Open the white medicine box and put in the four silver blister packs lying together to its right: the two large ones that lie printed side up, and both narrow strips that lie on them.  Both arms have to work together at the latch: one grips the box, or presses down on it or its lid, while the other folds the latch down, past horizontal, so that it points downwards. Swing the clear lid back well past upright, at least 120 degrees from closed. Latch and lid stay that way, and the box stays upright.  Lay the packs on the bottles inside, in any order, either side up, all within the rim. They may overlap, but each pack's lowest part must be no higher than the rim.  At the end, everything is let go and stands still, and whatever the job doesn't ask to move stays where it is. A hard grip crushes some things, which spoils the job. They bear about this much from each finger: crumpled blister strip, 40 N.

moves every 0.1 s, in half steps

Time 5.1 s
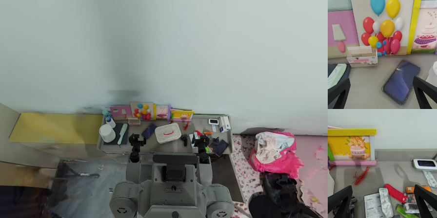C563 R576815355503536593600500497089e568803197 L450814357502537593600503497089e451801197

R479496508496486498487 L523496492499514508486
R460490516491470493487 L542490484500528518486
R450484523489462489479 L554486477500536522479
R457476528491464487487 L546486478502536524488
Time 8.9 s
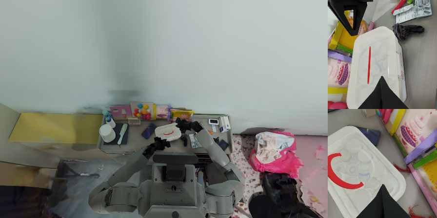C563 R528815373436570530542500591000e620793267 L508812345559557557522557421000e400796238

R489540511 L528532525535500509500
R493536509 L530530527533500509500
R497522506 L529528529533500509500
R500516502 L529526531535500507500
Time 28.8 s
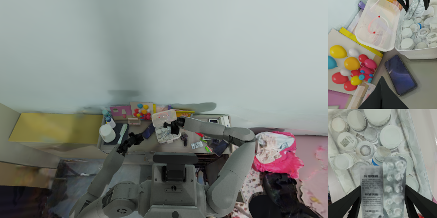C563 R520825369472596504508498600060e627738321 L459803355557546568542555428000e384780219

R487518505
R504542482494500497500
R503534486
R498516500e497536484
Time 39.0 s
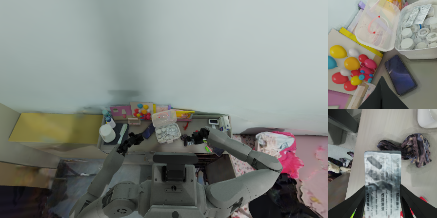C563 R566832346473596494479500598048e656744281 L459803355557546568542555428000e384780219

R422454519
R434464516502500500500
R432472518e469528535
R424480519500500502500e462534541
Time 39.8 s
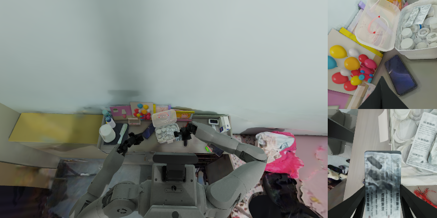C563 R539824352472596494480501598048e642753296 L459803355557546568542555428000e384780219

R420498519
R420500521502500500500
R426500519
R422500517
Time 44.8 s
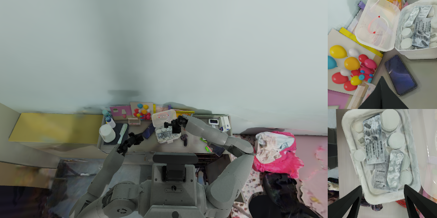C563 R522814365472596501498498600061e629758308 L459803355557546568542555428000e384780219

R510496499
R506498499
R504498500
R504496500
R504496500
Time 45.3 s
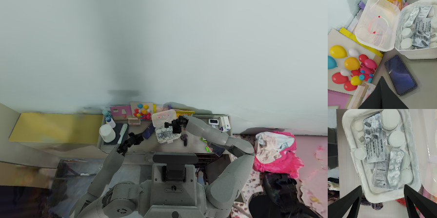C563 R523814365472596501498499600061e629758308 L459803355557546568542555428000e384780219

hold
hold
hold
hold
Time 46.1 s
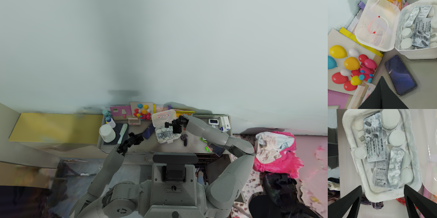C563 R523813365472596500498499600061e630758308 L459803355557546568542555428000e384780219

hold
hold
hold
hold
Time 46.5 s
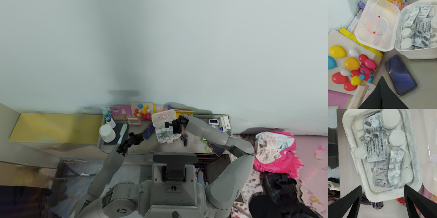C563 R523813365472596500498499600061e630758308 L459803355557546568542555428000e384780219

hold
hold
hold
hold
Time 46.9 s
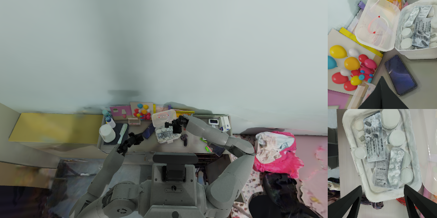C563 R523813365472596500498499600061e630758308 L459803355557546568542555428000e384780219

done
